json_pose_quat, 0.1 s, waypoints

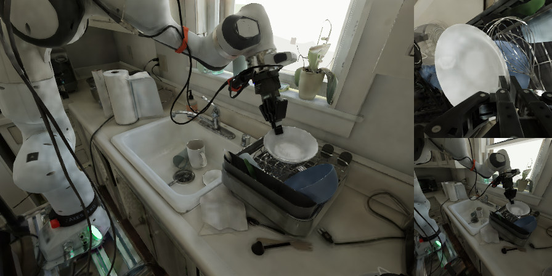R 501 -371 275, -15 -51 -85, 49 71 -51, 5. Camera 4 -594 575, 58 61 -54, 72 -69 0
{"arm": {"position": [0.501, -0.371, 0.275], "rotation": [0.000, 0.266, 0.924, -0.275], "gripper": 0.005}}

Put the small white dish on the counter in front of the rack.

{"arm": {"position": [0.411, -0.417, 0.283], "rotation": [0.003, 0.159, 0.942, -0.297], "gripper": 0.000}}
